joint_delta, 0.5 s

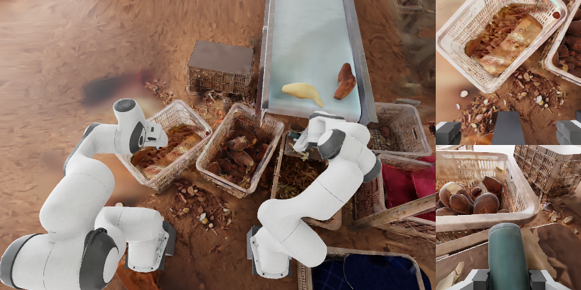R joints -43 54 20 -103 57 149 -96, 596 -491 305, 44 51 -74, 81 -58 9, 31. L joints 1 -37 -1 -160 0 121 44, 323 284 633, -3 1 -100, 0 -100 -1, 78. Camera -124 -35 1535, 46 1 -89, 4 -100 1

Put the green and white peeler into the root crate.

R486455506451507495491469
